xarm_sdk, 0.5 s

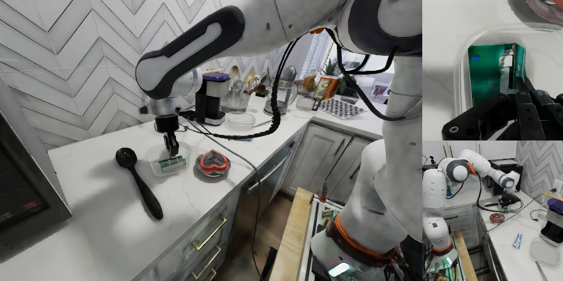R 558 144 42, -25 13 -96, -85 44 28, 2. Camera 209 431 408, 47 -70 -53, -81 -59 6
arm.set_servo_cartesian([557.7, 144.3, 42.4, 163.7, -0.2, -117.4])
arm.set_gripper_position(21)

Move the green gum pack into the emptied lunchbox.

arm.set_servo_cartesian([562.6, 143.5, 58.1, 165.5, -0.2, -117.4])
arm.set_gripper_position(0)
